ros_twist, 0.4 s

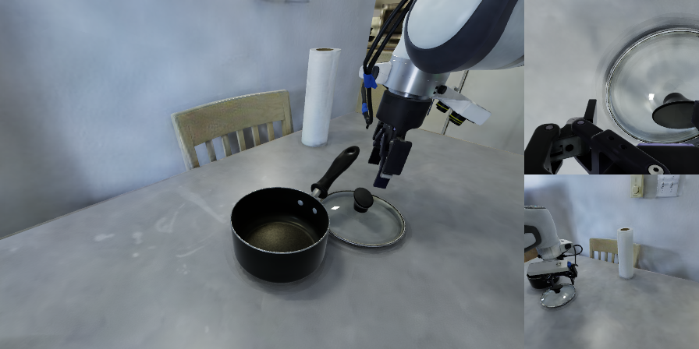R 569 -6 83, 9 6 -99, -58 81 -1, 88. Camera 383 450 356, 65 -55 -52, -65 -76 -2

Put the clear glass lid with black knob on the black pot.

twist: {linear: {x: 0.002, y: 0.074, z: -0.041}, angular: {x: 0.28, y: -0.37, z: -0.02}}
gripper: {position: 0.088}
